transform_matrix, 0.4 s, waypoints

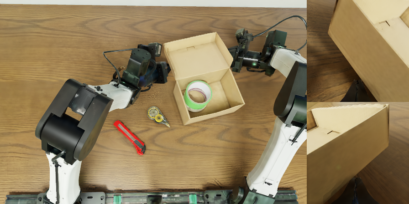R 501 -241 62, 37 87 -32, 79 -47 -39, 0. L 447 -56 61, 53 -70 -48, -32 -69 65, 0. Camera 67 30 786, 33 -4 -94, -1 -100 3
right matrix: 0.491 0.789 0.369 0.501 0.107 -0.475 0.873 -0.241 0.865 -0.389 -0.318 0.062; gripper: 0.000
left matrix: 0.785 -0.319 0.532 0.447 0.194 -0.688 -0.699 -0.056 0.589 0.652 -0.478 0.061; gripper: 0.000

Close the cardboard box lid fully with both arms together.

right matrix: 0.502 0.784 0.364 0.507 0.109 -0.475 0.873 -0.239 0.858 -0.399 -0.324 0.052
left matrix: 0.785 -0.323 0.529 0.455 0.188 -0.688 -0.701 -0.053 0.590 0.650 -0.479 0.052
